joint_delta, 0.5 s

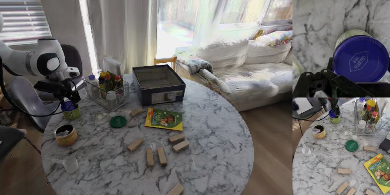R joints 16 27 5 -116 -8 143 12, 556 207 58, -2 -5 -100, -25 97 -4, 88. Camera 235 -503 592, 67 46 -58, 57 -82 1

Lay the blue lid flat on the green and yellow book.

R419456480475532493378483
